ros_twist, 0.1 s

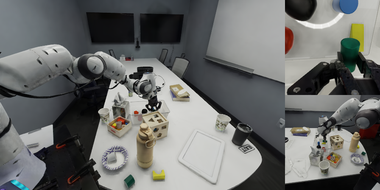R 782 20 77, 11 -16 -98, 80 -58 18, 30. Camera 158 -478 657, 61 64 -46, 72 -69 0

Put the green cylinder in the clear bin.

twist: {linear: {x: 0.003, y: 0.003, z: -0.030}, angular: {x: 0.01, y: 0.00, z: 0.03}}
gripper: {position: 0.000}
